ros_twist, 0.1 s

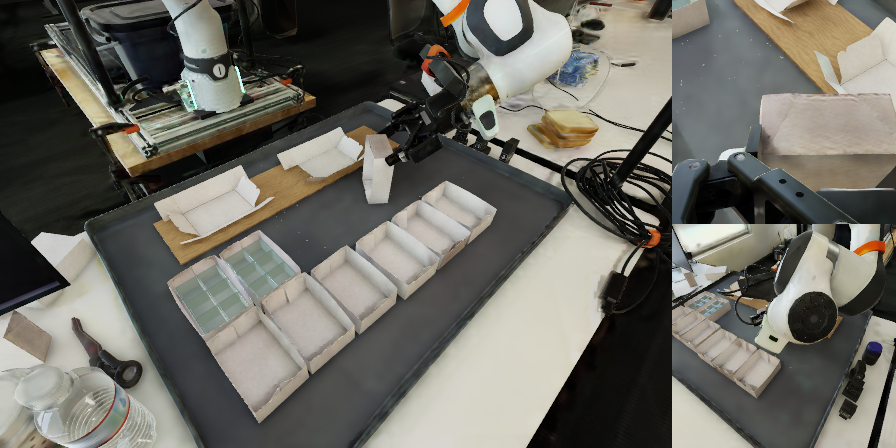R 561 84 102, -48 -66 -57, -82 58 2, 84. Camera 919 -362 469, -52 47 -72, 66 75 1

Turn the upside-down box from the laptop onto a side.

twist: {linear: {x: -0.001, y: 0.003, z: -0.004}, angular: {x: 0.00, y: 0.00, z: 0.00}}
gripper: {position: 0.044}
